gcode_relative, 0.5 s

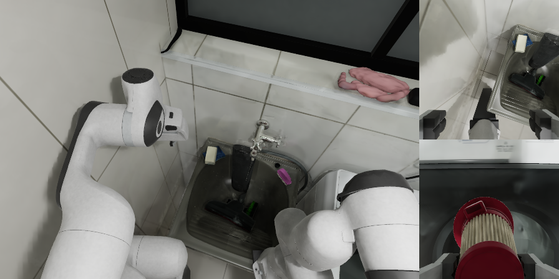R -27 -652 201, 15 -6 -99, -35 -94 0, 52. L 316 199 452, 0 1 -100, -1 -100 -1, 78. Camera -108 49 1107, 55 -2 -83, -2 -100 1

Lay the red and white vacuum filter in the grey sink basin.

T1 G91 G1 X34.6 Y33.3 Z50.9 A0.8 B0.3 C2.0 S11.4
